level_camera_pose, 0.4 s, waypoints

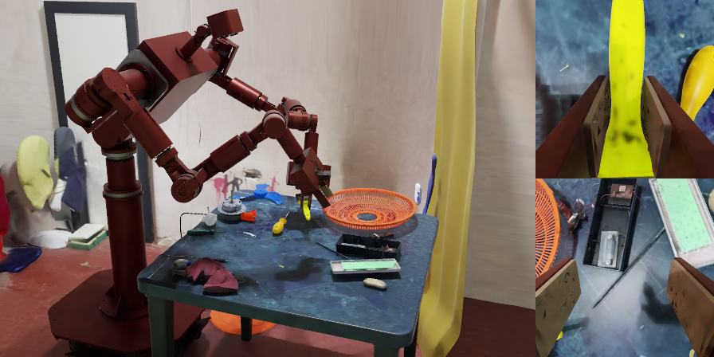R 172 639 1582, 55 83 1, -23 16 -96, 50. L 127 752 1798, -9 90 -42, -99 -14 -9, 17. Camera 830, 0 34 94, 100 0 0
R543660646555583501477516404050 L532688699491590458401486491017

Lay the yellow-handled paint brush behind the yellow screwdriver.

R543660646555583500476516404050 L528693698483589459401485509010
